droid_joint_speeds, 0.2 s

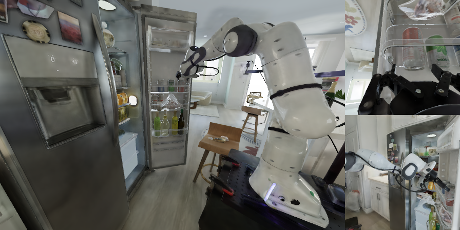R joints 0 24 -34 -91 -3 163 18, 722 -429 1200, 57 -54 -62, 69 73 0, 88. Camera 133 544 1203, 55 -77 -31, -81 -59 3

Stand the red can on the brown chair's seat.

[-0.09, 0.09, 0.08, 0.09, 0.07, -0.02, -0.06, 0.00]
